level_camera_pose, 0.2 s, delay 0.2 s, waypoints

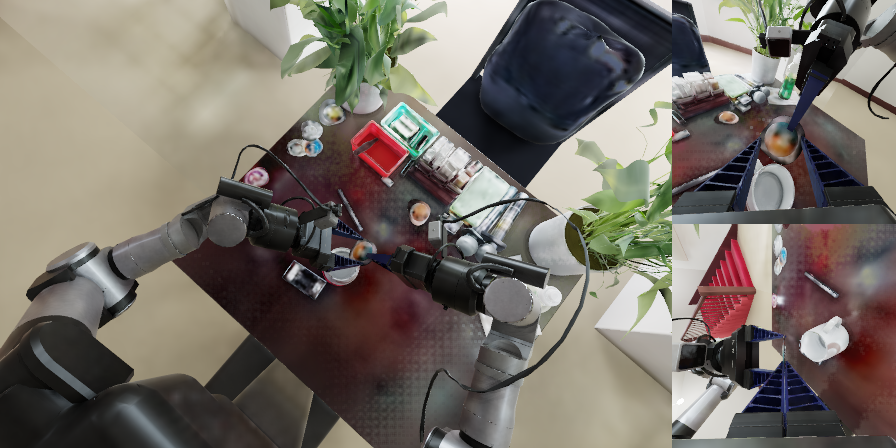R 75 716 95, -71 57 41, 49 82 -29, 3. L 50 727 109, 91 37 -16, -5 -30 -95, 58. Camera 932, 0 97 22, 100 0 0
R519679274429557541549582471003 L513682277591537484495470405058

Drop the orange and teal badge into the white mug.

R521678271431560541552580469000 L503682282591537483495470405066
